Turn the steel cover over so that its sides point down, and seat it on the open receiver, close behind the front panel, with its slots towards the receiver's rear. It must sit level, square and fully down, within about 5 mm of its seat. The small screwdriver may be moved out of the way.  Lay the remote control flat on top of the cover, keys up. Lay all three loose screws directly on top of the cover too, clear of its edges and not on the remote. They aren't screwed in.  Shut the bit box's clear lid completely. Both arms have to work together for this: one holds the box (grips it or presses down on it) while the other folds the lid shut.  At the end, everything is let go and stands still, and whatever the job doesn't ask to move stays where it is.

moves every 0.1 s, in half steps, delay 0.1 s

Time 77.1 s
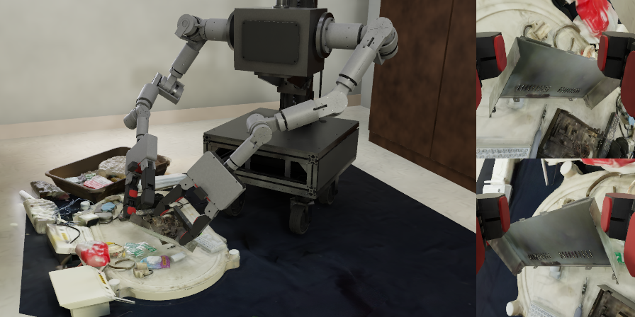C520 R406692645506562422438564545106e406605798 L440694614431572497435439545106e578592638 E500548

B502508481
B502508479
B502509478
B502509478
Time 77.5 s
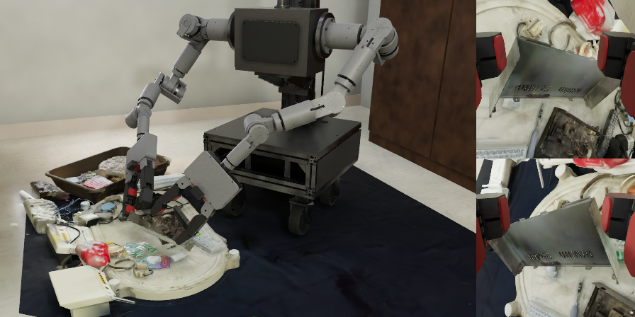C520 R404692649503562421440564548106e409605801 L437694617431572500436439547106e575592636 E500548

B502509477
B502509477
B502509477
B502509477
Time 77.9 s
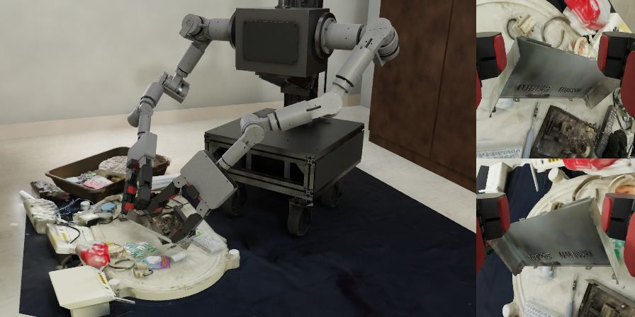C520 R401692653500562421442564550106e413605805 L433694620431572503438439550106e572592634 E500548

B502509477
B502509477
B502509478
B502509477
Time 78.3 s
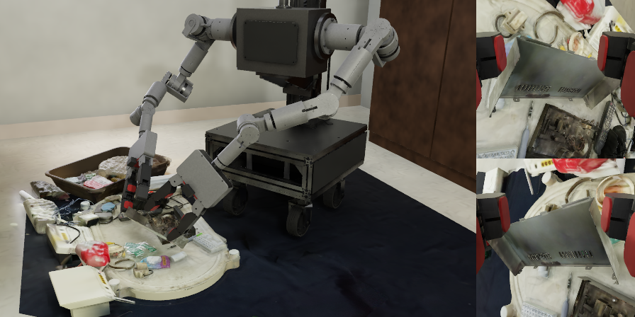C520 R399692657497562421444564552106e417605809 L429694623431572505440439552106e569592631 E500548

B502509478
B502509477
B502509477
B502509477
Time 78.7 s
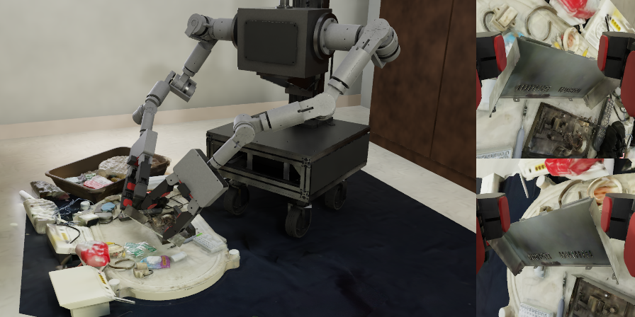C520 R397692662494562422446564554106e421605812 L426694626431572508442439555106e566592629 E500548

B502509477
B502509477
B502509478
B502509478
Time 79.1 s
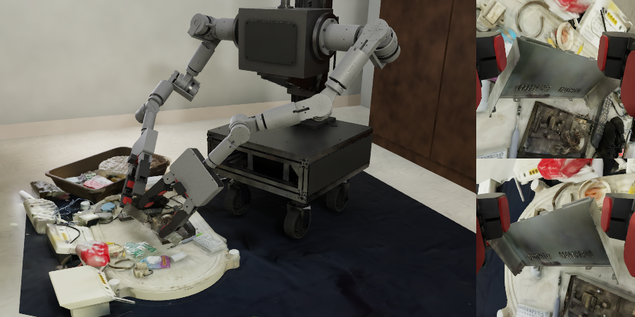C520 R395692666491562422448564557106e425605816 L423694629432572511445439557106e563592627 E500548

B502509478
B502509477
B502509477
B501509477
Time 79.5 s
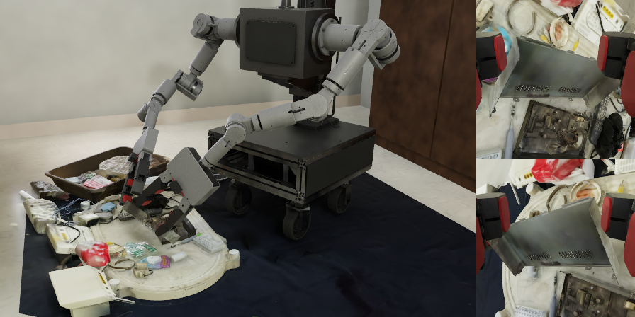C520 R394692671488562422450564559106e429605819 L420694633432572513447439559106e559592625 E500548

B501509477
B501509477
B502509478
B502509477
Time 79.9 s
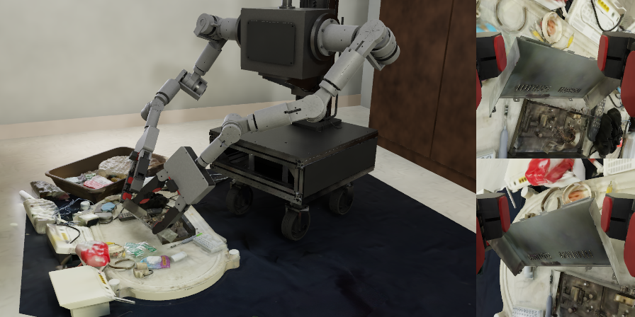C520 R392692675485562423453564560106e433605822 L417694637433572516449439561106e556592623 E500548

B502509477
B502509477
B502509477
B502509478
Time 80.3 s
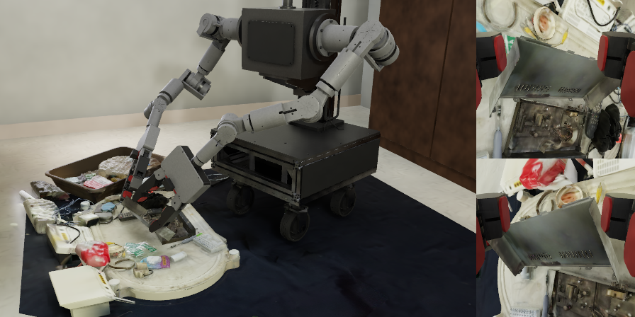C520 R391692680482562423455564562106e438605825 L414694640433572519452439563106e553592621 E500548

B502509478
B501509478
B501509477
B501509477
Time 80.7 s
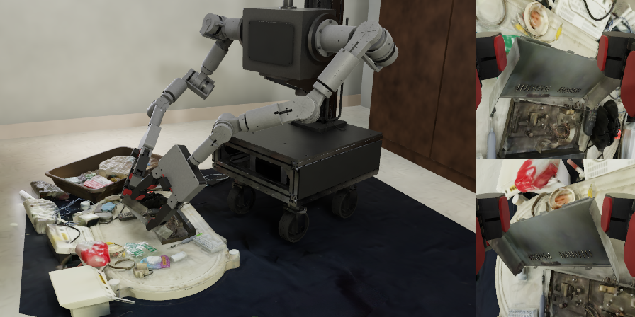C520 R390692685479562424457564564106e442605828 L411694644434572521454439565106e549592619 E500548

B502509477
B502509477
B502509477
B502509478
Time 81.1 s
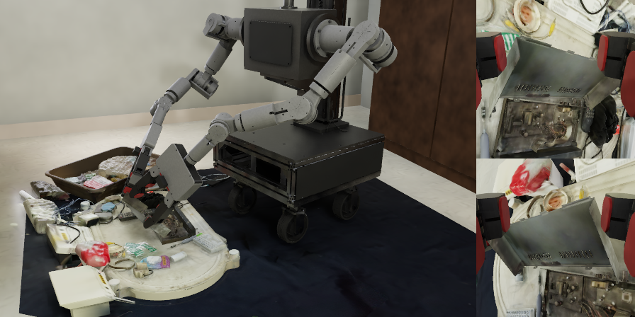C520 R389692689476562425460564566106e447605830 L409694648435572524457439567106e545592618 E500548

B501509477
B501508478
B501508477
B501506483
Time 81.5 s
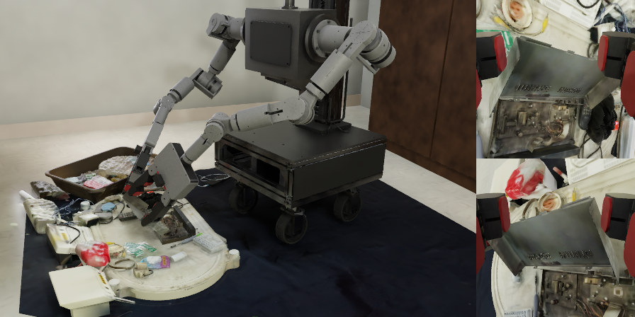C520 R388692694473562426463564567106e452605832 L406694652436572526460439568106e542592617 E500548

B501505489
B500503493
hold
hold
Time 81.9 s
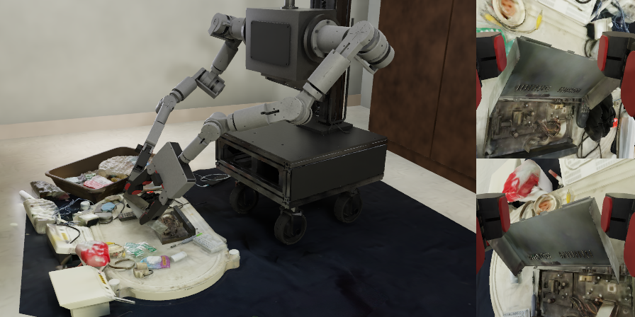C520 R388692697471562427464564568106e454605834 L405694654437572528461439569106e540592616 E500548

hold
hold
hold
hold
R503510507 L497512505
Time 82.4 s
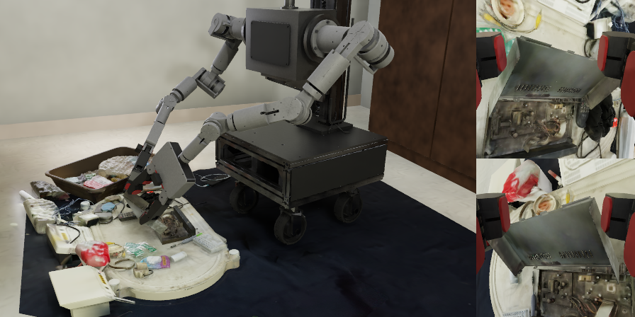C520 R388692697471562427464564568106e455605834 L405694655437572528461439569106e539592617 E500548

R503520514502500501500 L496522509502500501500
R504522515 L496524514503498502500
R503514509 L496514509
R512506511 L505502511
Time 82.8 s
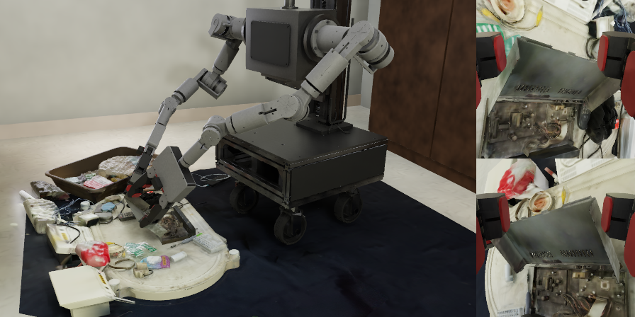C520 R389695700471562427464563568106e457606835 L405698657436571528461438568106e539592619 E500548

R523502513 L517502511
R523502515 L521504512
R520504513 L518506509
R521502512 L521502509
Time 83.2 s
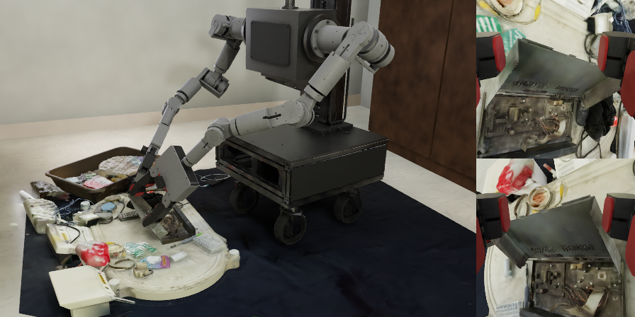C520 R393696702471562427464563568106e459605838 L407698659436571528461438568106e543596618 E500548

R523496513 L524496511
R524496514 L525498509
R524498511 L525498509
R524500511 L525500509
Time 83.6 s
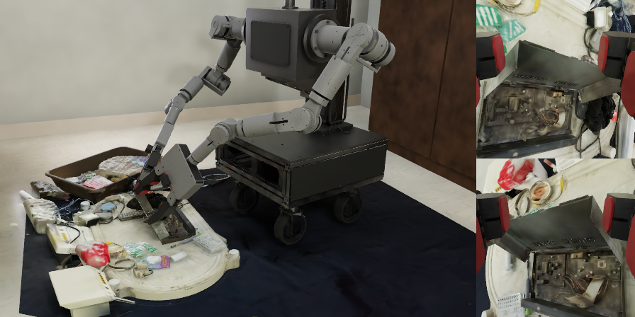C520 R398695705471562427464563568106e461604842 L412696661436571528461438568106e549602616 E500548

R524500511 L525500509
R526500512 L527500510e528526512
R516502508 L517500507e520520513
R516504508 L519504508
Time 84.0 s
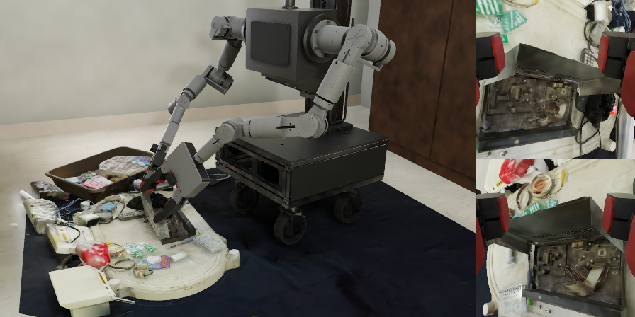C520 R403695707471562427464563568106e464603845 L417697663436571528461438568106e554606617 E500548

R524506511 L524504511
R526508512 L524506511
R518506509 L517506507
R516508508 L516506508
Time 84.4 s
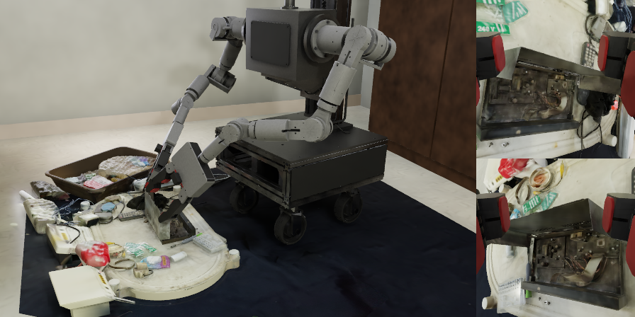C520 R407696709471562427464563568106e467603847 L421697665436571528461438568106e559610618 E500548

R521510509 L522510510
R522512510 L526512512
R516508506 L517508507
R514512507 L514510507e516512516
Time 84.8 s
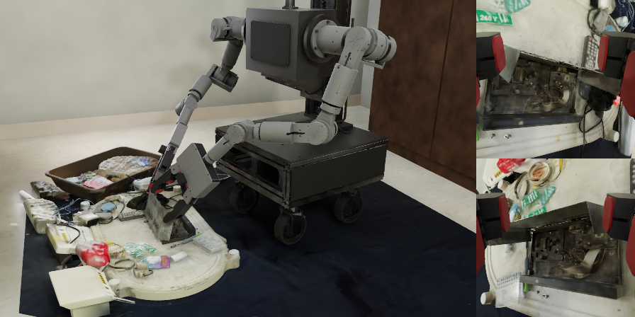C520 R411698711471562427464563569106e469602848 L425699667436571528461438568106e562612619 E500548

R516516508 L516514508e518514519
R516514508 L518514509
R514514507 L516512508
R511514505 L513512506
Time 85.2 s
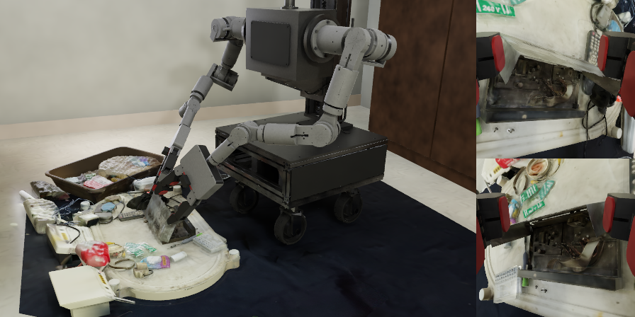C520 R414700712471562427463563568106e469601849 L429701669436571528461438568106e566614621 E500548

R509514504 L511512505
R507512504 L511512505
R507510504e500500500 L508512506
R505510503e506504499 L508510506
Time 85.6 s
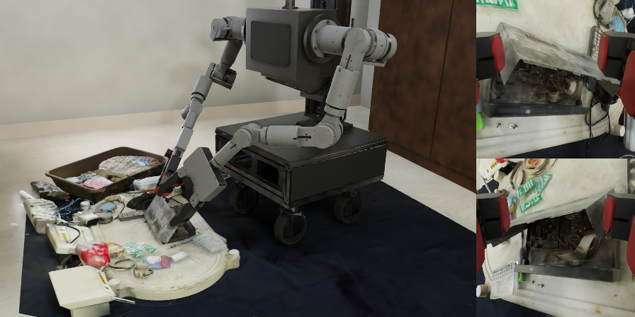C520 R416703713471562427464563568106e465599850 L431703670436571528461438568106e568616622 E500548

R508512503 L508510503e506500509
R505508503 L506508502e504494508
R501502503e523508498 L505504503
R503506502e532516499 L505506503
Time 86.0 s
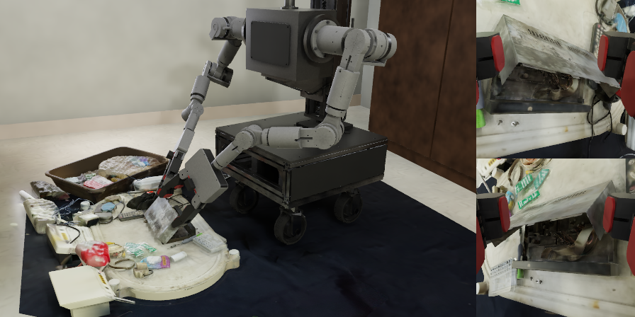C520 R418704713471562427465564568106e463598849 L432705670436571528461438568106e569616623 E500548

R503512507e520510499 L505506503
R503508502e508504498 L503506502
R502506501 L503506502
R502506501 L503504502
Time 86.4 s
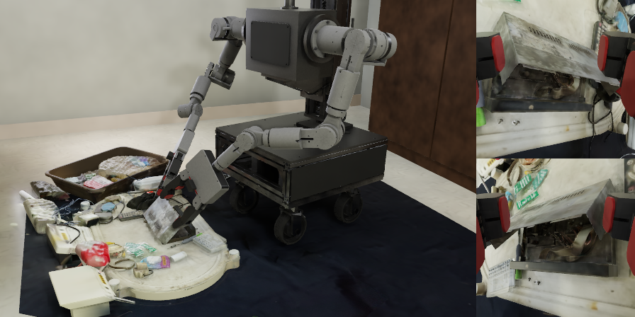C520 R418707714471562427464563568106e465600849 L433706671436571528461438568106e570617623 E500548

R502504501 L503504502
R503504502 L503506502
R502504501 L503506502
R502506501 L504504501
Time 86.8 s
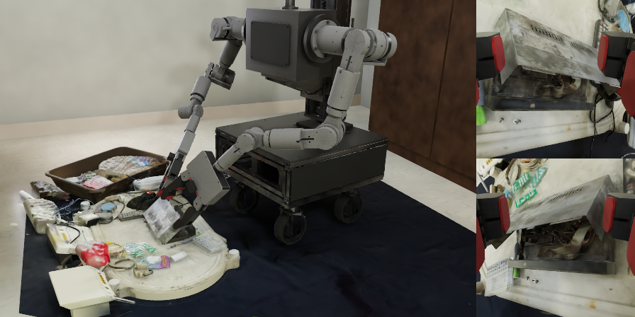C520 R419708714471562427464563569106e465600849 L434707671436571528461438568106e570617624 E500548

R503506499 L504504501
R503506502 L503506502
R503504502 L503506502
hold
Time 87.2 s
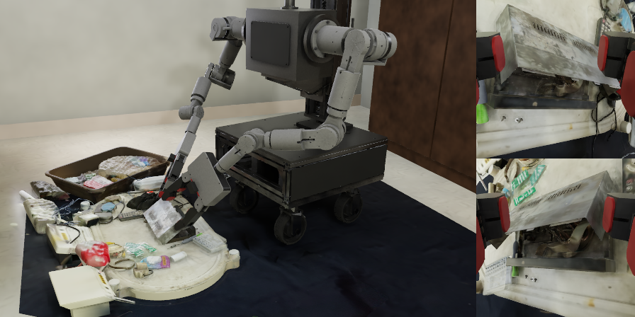C520 R419709715471562427464563569106e465600849 L434709672436571528461438568106e571617624 E500548

Re488494499
Re488494499
hold
hold
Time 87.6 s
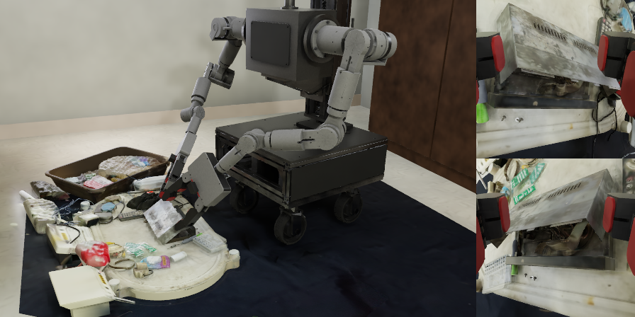C520 R420709715471562427465564569106e464600849 L434709672436571528461438568106e571618624 E500548

hold
hold
hold
hold
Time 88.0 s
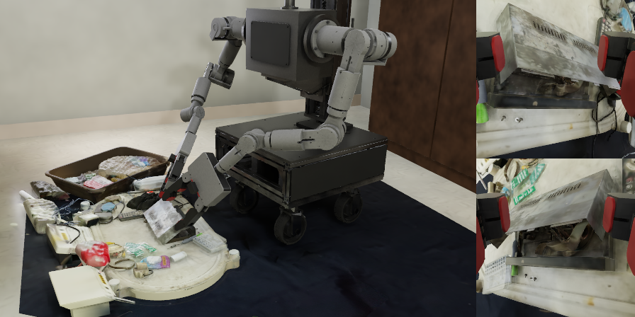C520 R420709715471562427464563568106e464600849 L434709672436571528461438568106e571617624 E500548

hold
R506504502e523510501 L507502500502502497500
R513506502502500501500e535514502 L516508501
R515514503 L517516504502500497500
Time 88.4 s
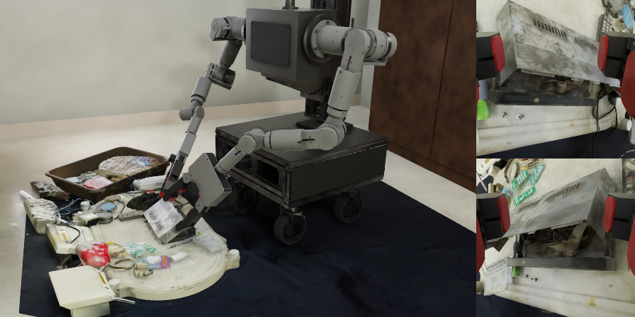C520 R420709715470562427464563569106e466601848 L436709672437572530461438568106e571617623 E500548

R514522504 L514522504502500497500
R512524503 L513524506
R509518504e486498493 L508518506502500497500
R508516503e481496492 L508518503
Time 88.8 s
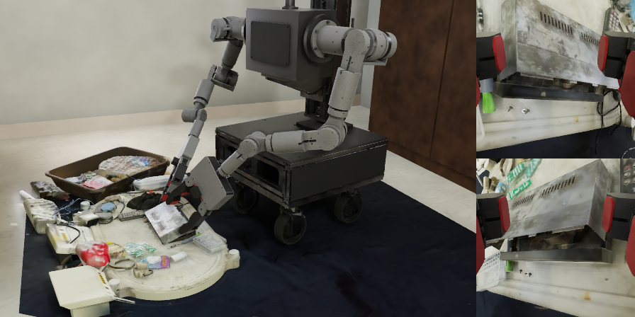C520 R424715716471563428462562569106e468603847 L439715673439573531459438567106e571618623 E500548

R504522505 L509522504502500497500
R503514502 L505514503
R503506502 L503506502
R503504502 L503504502501500498500
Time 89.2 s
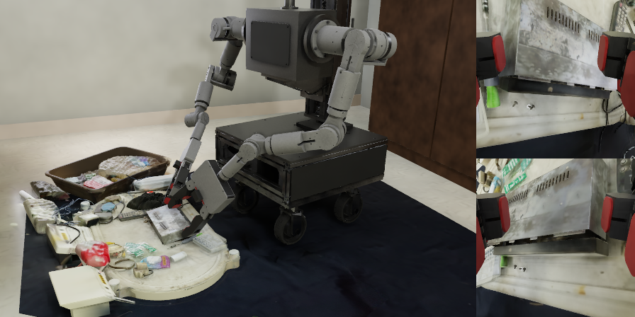C520 R425717716471562428464563569106e466603846 L440717673440574531458438566106e571617623 E500548

R504506501 L503506502
R504506501 L503506502e501500510
R500502507 L505502496
R495500511 L507500490
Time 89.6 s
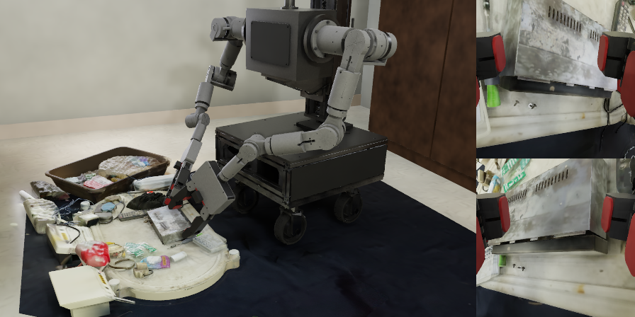C520 R426718717471562428464563569106e466603846 L441718673440574532458438566106e571617623 E500548

R493502514 L506500487
R494502513 L506500487
R493496514 L507494486
R493492517 L508490484
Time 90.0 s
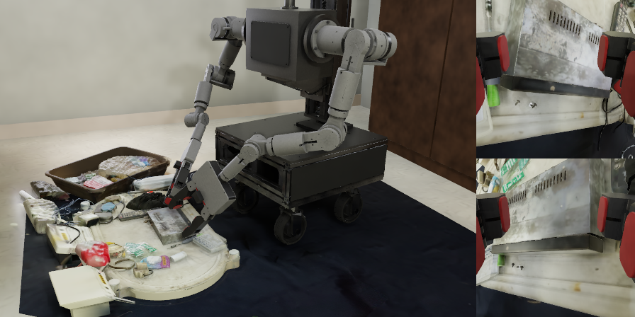C520 R424718719471562427464563569106e464601847 L441717672440573532458437565106e572618622 E500548

R494492516 L507492486
R497484508 L503484492
R498474503 L502476497
R499474502 L501476498
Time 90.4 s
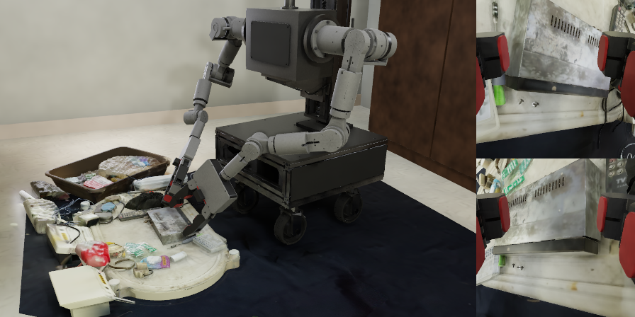C520 R424714720471562427464563568106e464599849 L442713670440573532458437565106e574618620 E500548

R501476503 L501476498e503502509
R502474501 L501474498e505502511
R501476503 L502476497
R501488503 L503486499
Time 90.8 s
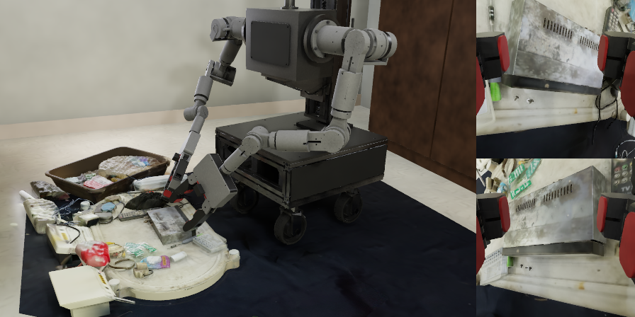C520 R424709721471562427464563568106e466597852 L442708670440573532458437565106e575618620 E500548

hold
hold
hold
hold
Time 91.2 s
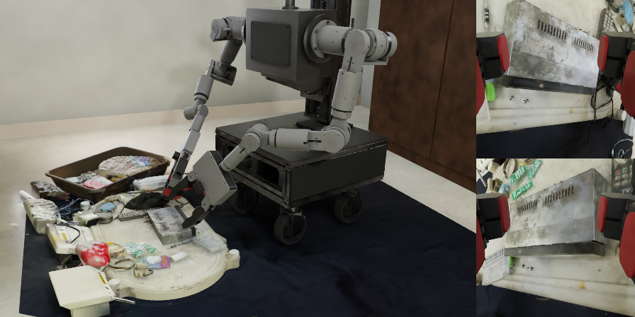C520 R423709721471562427464563569106e469598852 L442707670440573532458437565106e575618620 E500548

R489500498507500500500 L500498493
R476500496514500500500 L502494487
R473502497516500498500 L504490483
R478504497516500498500 L502490482
R484502499510500499500 L501494488
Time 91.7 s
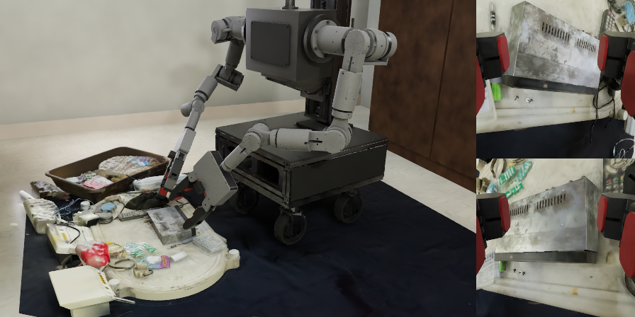C520 R418709720471570435464555575106e477604849 L443706667440573532458437565106e576618618 E500548

R482502498510500499500 L501494488
R475502498514498500500 L502490487
R472500496516498501500 L501490484
R469500496515500503500 L502492482
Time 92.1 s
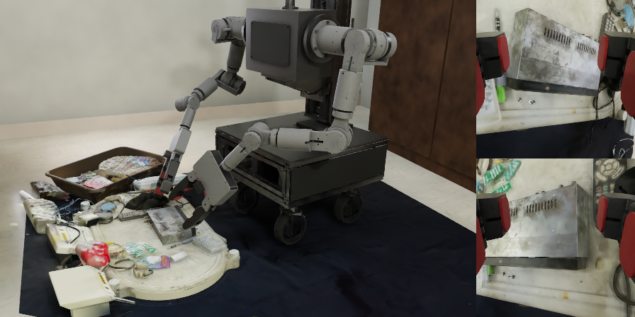C520 R414710720472576442464548580106e478609843 L443704664440573532458437565106e576618616 E500548

R479502498511500502500 L503494488e502500504
R481500497510500499500 L502494489e501502506
R473500497514500500500 L502492487
R471500497516498501500 L503490485
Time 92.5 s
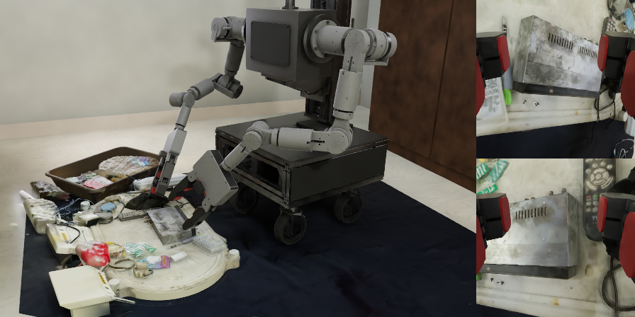C520 R408710720471581449464540584106e474612836 L443703661440573532458437565106e577618614 E500548

R472500496514498500500 L502490482
R479500496510500499500 L501494488
R479500498512500501500 L502494489
R475500498514500500500e444490468 L503492485
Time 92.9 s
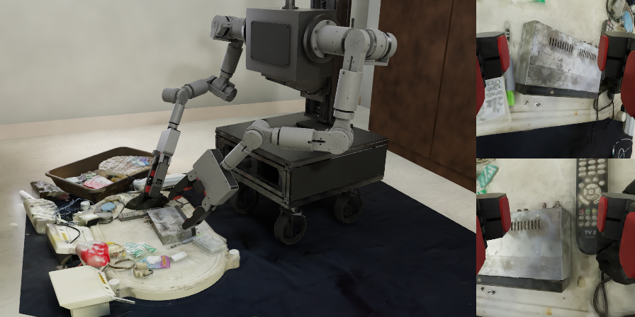C520 R404710720472586457463531587106e466613827 L444701658440573532458437565106e577617612 E500548

R472500496514500500500e434484466 L502490482
R469500496516498501500 L502490482
R478500497512498501500 L502494489
R481498497509500501500 L502494489
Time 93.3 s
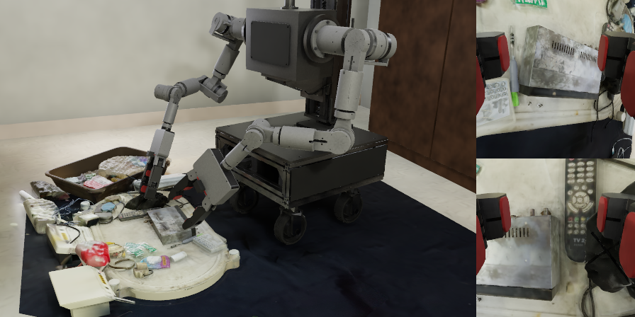C520 R398710718471589466462522590106e455611819 L444699655440573532458437565106e578617610 E500548

R478500497512500501500e451476472 L502492487
R479500498512500501500e444470472 L502492487
R478496497509500501500 L501494488
R479500498509500501500 L501494491
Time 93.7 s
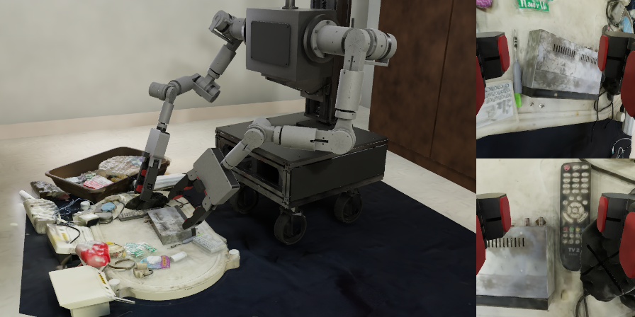C520 R393710718471592473462515591106e447607813 L445698652440573532458437565106e578616608 E500548

R485500497507500500500 L501494491
R488498497506498499500e463474483 L502496494
R489500498507498500500e461470483 L502496494
R487500498507500500500 L502496494
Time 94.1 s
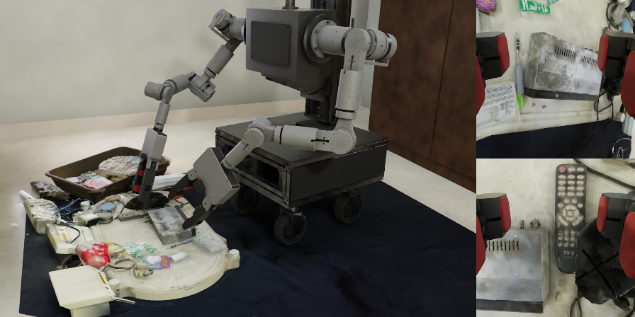C520 R391711718471593478461510592106e443605808 L445697651440573532458437565106e579616606 E500548

R487498498 L500496493
R491498499504500501500 L501496496
R493500500e478480483 L501496496
R492500497504500501500e477478485 L501498496
